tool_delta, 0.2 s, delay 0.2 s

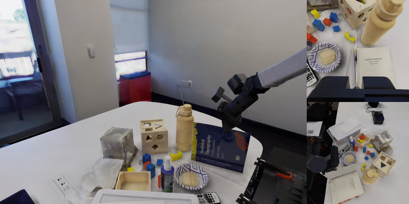R 301 405 673, -45 82 35, 49 -10 86, 1. Camera 619, -1 37 93, 100 2 0

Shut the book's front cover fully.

R494500501500497500499
